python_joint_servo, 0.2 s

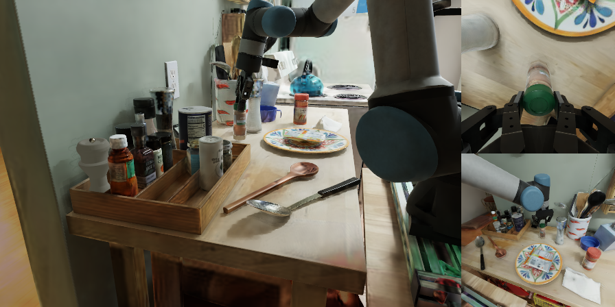R joints -222 -71 102 -124 -78 101, 560 -250 121, 16 13 -98, -61 80 0, 38. Camera 128 645 311, 44 -84 -34, -89 -46 0
arm.servo_j([-3.866, -1.232, 1.779, -2.157, -1.365, 1.771])
arm.gripper.move(0.038)

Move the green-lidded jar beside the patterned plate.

arm.servo_j([-3.856, -1.370, 1.923, -2.193, -1.373, 1.923])
arm.gripper.move(0.000)
